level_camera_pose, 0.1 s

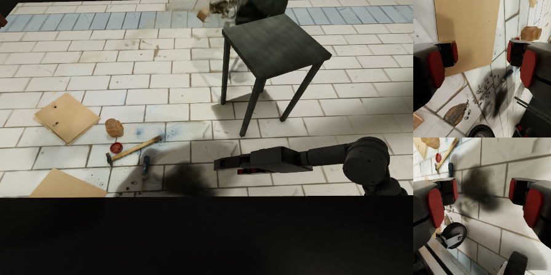R 91 739 291, -61 76 21, 79 61 8, 106. L -611 830 120, 24 69 68, 22 -72 66, 106. Base. Camera 929, 0 86 51, 100 0 0
R523685323439576521579561508106 L347708280524569568522428566106 B500500500

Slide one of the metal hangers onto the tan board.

L359708284521569569516428567106
